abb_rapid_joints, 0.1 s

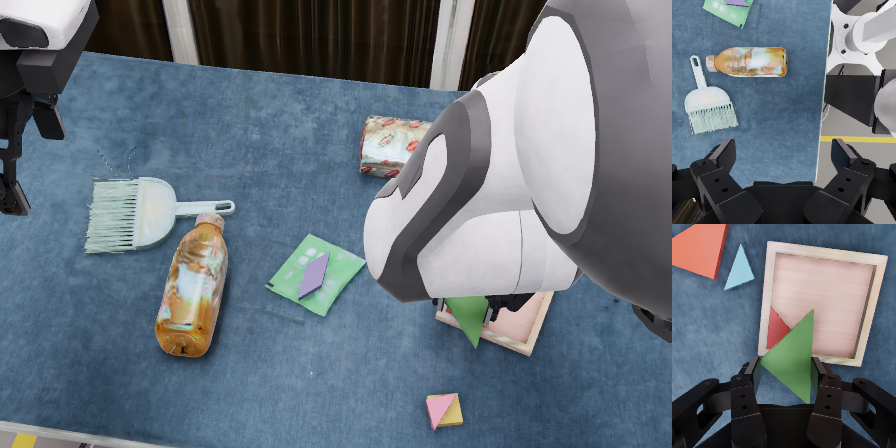R joints 21 7 -7 -155 2 162 -23, 396 -150 52, 0 0 -100, -17 -99 0, 44. L joints 1 -40 0 -154 -1 112 44, 321 254 296, -4 -2 -100, -100 -5 4, 85. Camera -90 -79 820, 60 10 -80, 16 -99 0
T_ROB_R: MoveAbsJ [21.3,7.2,-6.8,-154.6,2.3,161.9,-22.8], vmax, fine, tool0;
T_ROB_R: g_MoveTo 44.3;
T_ROB_L: MoveAbsJ [0.8,-40.2,0.4,-154.4,-0.9,111.7,43.9], vmax, fine, tool0;
T_ROB_L: g_MoveTo 84.9;

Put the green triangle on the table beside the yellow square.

T_ROB_R: MoveAbsJ [24.1,2.8,-4.7,-158.8,0.5,161.3,-20.7], vmax, fine, tool0;
T_ROB_R: g_MoveTo 4.2;
